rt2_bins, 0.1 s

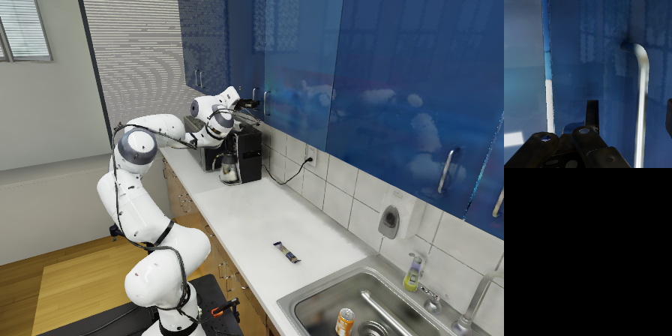R 542 568 662, 94 34 -8, -35 94 -1, 47. Camera -70 -620 941, 41 81 -42, 89 -45 0

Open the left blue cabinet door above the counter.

0 128 128 128 128 128 128 236
